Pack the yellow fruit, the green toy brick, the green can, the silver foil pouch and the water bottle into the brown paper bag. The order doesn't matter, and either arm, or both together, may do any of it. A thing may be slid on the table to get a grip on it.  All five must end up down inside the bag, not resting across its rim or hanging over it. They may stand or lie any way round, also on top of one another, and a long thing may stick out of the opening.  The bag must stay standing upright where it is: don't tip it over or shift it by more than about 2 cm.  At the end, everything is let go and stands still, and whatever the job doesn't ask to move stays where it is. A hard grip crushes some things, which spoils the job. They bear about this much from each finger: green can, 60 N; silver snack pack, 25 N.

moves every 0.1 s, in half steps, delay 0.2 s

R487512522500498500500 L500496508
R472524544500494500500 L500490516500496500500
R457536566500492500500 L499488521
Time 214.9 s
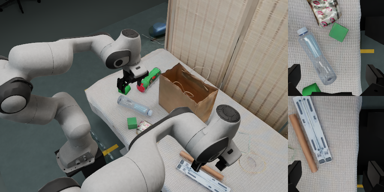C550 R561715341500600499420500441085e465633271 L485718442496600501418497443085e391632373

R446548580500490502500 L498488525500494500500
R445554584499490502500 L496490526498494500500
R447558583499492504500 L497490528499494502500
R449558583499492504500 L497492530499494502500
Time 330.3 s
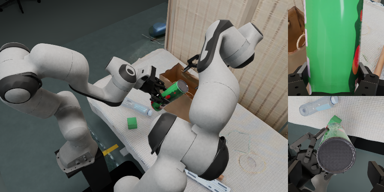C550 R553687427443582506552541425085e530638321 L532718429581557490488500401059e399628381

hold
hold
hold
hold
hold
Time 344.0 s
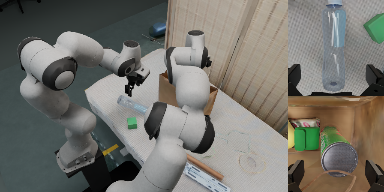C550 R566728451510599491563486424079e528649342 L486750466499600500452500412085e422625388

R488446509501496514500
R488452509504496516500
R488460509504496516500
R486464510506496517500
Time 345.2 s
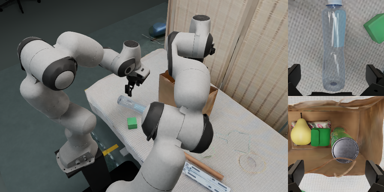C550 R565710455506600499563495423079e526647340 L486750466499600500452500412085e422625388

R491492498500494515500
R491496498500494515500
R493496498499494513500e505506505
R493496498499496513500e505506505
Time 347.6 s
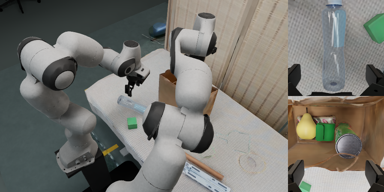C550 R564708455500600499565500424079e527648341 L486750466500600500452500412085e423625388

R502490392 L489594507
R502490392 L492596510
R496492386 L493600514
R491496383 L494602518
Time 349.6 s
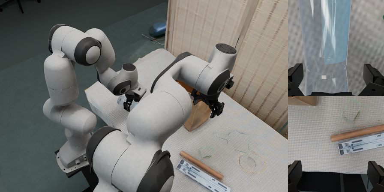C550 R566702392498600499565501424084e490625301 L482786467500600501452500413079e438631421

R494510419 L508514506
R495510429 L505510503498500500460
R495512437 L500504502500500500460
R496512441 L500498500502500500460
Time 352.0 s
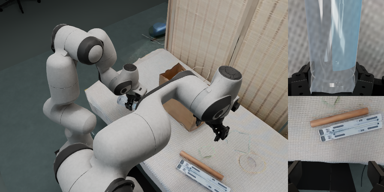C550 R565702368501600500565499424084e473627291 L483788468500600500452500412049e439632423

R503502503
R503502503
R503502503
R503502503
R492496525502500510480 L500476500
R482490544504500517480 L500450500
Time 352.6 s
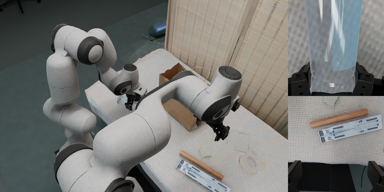C550 R566702368501600500565499424084e473627291 L483788468500600500452500412049e439632422

R474484560506498523483 L503420497498500499490
R468478572507498527500 L503396495
R470478571505498528500 L502392493497502497490
R469478574505498528500 L504392483495502489490
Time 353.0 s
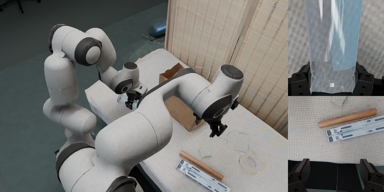C550 R562701374494600505564507424065e475627292 L484782468500600500453499412049e436630417

R465478575505498530500 L509396471493500481490
R463476575505500530500 L513404462492500477490
R462474578505500530500 L520408450489500474490
R460472580503500530500 L527410442488500470490
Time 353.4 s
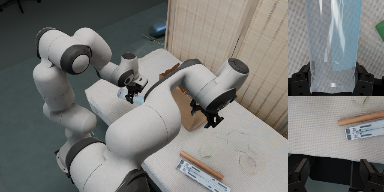C550 R559698382484598510564518425065e481625295 L486769467505600498454500411049e430626404

R462474578503500530500 L529414443486500468490
R460474578503500530500 L531414443485500465490
R460474578503500530500 L533414442484498463490
R463474575503500530500 L533418444487498464490
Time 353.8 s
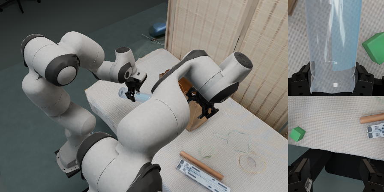C550 R553695394470594516561532427065e488625298 L490755460519598491457500410049e422625390

R461474576503500530500 L535416444487498464490
R461474576503500530500 L537412441486500462490
R461474574501498531500 L535414444486500462490
R459474574501498531500 L535412444486500460490
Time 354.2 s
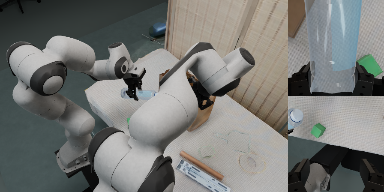C550 R547692404458588521556543429065e495625302 L495744453534593485460500408049e413626381

R461474576501498531500 L535414444486500462490
R462474571503498528500 L534418446487500464490
R472480554499498521500 L527438458491500471490
R474482546499498519500 L524446463493500473490
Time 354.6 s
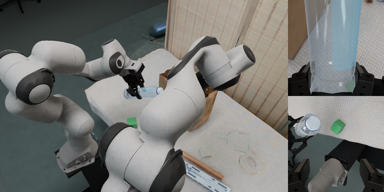C550 R543689413448582524550552431065e500625305 L499734447547586480461499408049e406628375

R477484539498498517500 L523452467494500475490
R476484535498498515500 L521456468494502477490
R477484531497498513500 L520458472494502477490
R478486528495496514500 L518462475495502479490
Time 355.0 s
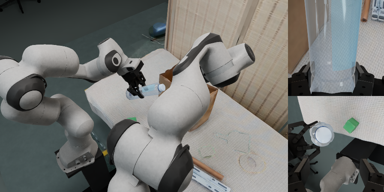C550 R540687420442577527546558433065e504626308 L502727443555581477463499407049e400630371

R479488524495496512500 L515466478495502481490e485512475
R481488523495496512500 L516468480496502483490e488512476
R483490523497498511500 L514470482498502484490
R483490521497498511500 L513470484498502484490
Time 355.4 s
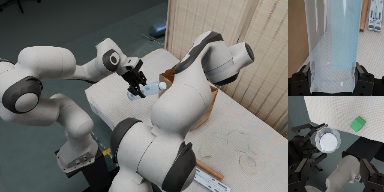C550 R538686423439574528544561434065e506627310 L504723440559576475463498407049e397631370

R484490518496498509500 L513472484500502484490
R487492514494498508500 L509476487500502485490
R488492511493498506500 L508480490501502487490
R488494509493498506500 L506484490501502489490
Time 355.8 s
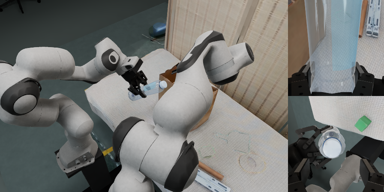C550 R537685425436572529542563435065e507627311 L505721439562574474463498407049e396632369

R487494507493496506500 L508486492501502489490
R487494507493496504500 L508486492500502490490
R489494507493496504500 L508486492500502490490
R491496506495498503500 L504490493500502494490
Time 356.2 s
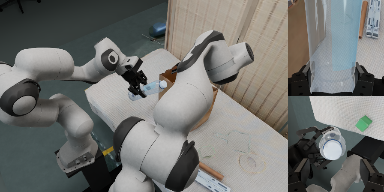C550 R537685426436571528541563434065e508628311 L505720438563573474463498407049e396632368

L501492498
R501502498 L500496498
R505502495
R505502495
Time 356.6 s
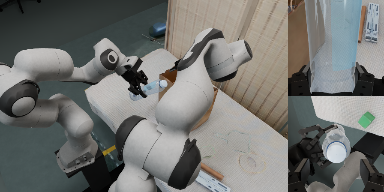C550 R535684427434570527540563434065e509628312 L506719437565571473462500407049e395633367

R505502495 L499502502
R501502496 L499502504
R499502496
hold
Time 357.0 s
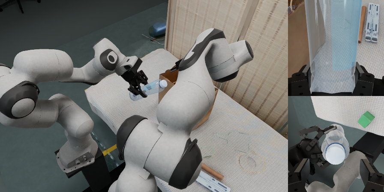C550 R536685427434570526540563433065e509628313 L506719437565571473462500407049e395633367

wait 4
R488510501
R474522504502500501500
R461536508
R455544511
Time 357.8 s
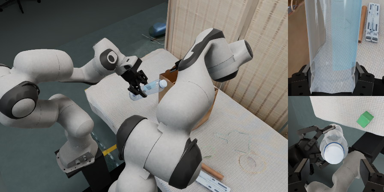C550 R535685427434571526541562433065e509628313 L506719438565571473462500407049e395633367

R456544513505502503500
R462536512507504502500
R469526510507504502500
R475520508509504502500
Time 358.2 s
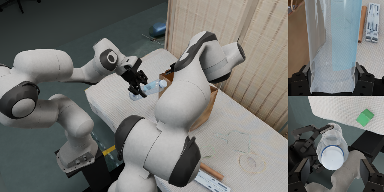C550 R530691428433571523541561433065e509628313 L506719438565571473462500407049e395633367

R477514508509504502500
R477512508509504502500
R477512508508504500500
R481510505508504500500
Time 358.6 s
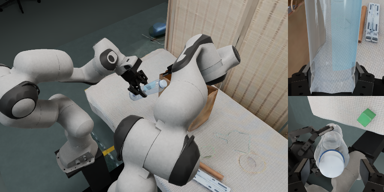C550 R528694429433570524541561432065e508628314 L506719438565571473462500407049e395633367

R483508504508504500500
R482506502509504502500
R486504501509504502500
R488502501508502500500
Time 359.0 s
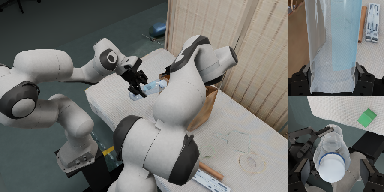C550 R526695430433570524541561432065e508628314 L506719438565571473462500407049e395633367

R490502500508502500500
R490500500508504500500
R490500500508504500460
R491500498506504500460
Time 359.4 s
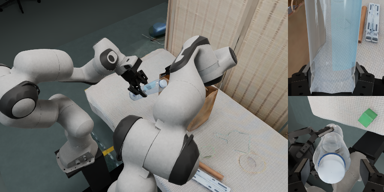C550 R526696430433570524541562433065e508628314 L506719438565571473462500407049e396633367

R493500496504502499460
R497500497502502500460
R500500498500500500466
R500500498500500502466
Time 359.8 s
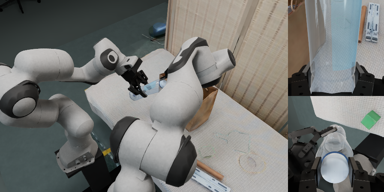C550 R525696430434570527540564434034e506627312 L506719438565571473462500408049e396633367

R500500500500498502466
hold
hold
hold
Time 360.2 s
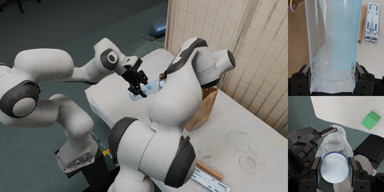C550 R525696430434569528539564434034e505627312 L506719438565571473462500408049e396633367

hold
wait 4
L500500500500498500536
L500500500500498500536
L500500500500498500536
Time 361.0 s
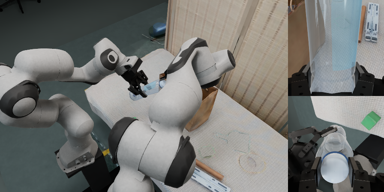C550 R525696430434569528540564434034e505627312 L506719438565571473462500408049e396633367

L500500500500498500530
R505500505 L500502498502500500518
R506500507 L500502498502500500505
R506500507 L499502496
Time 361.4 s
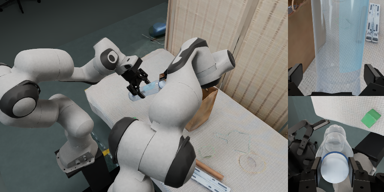C550 R524696429433569527540564434034e505627312 L506719438565571474463499407085e396633367

R506500507 L499502496
R506500507 L499502494
R504500507 L499502494
R503500505 L499502496
R503500503 L497502497
L497502497
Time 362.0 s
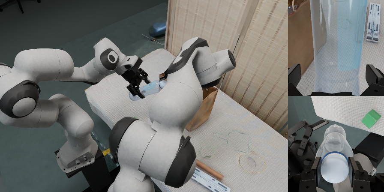C550 R524695430433569527540564434034e506627312 L506719438565571474463500407085e396633367

hold
hold
L484478504
L469456510
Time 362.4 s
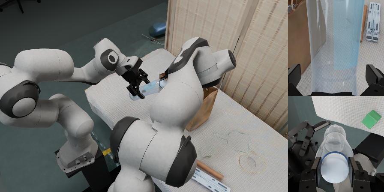C550 R525695430433569527539565435034e506627312 L506719438565572474463500407085e396633367

R507492496 L452436522502500501500
R516484492 L436422533502500508500
R518480491 L440426533502500510500
R532458486499502496490 L446438540505498519500
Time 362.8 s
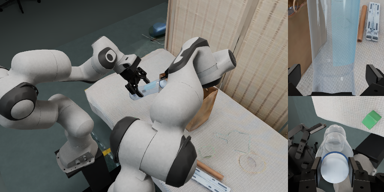C550 R525695430433569528540565435034e506627312 L503716439565572474462501407085e394634365

R538438480499502494490 L452454547507500527500
R534440479498500492490 L463470540505500528500
R532426480499502488490 L471478540505500528500
R529418483500504484490 L475488541503500530500
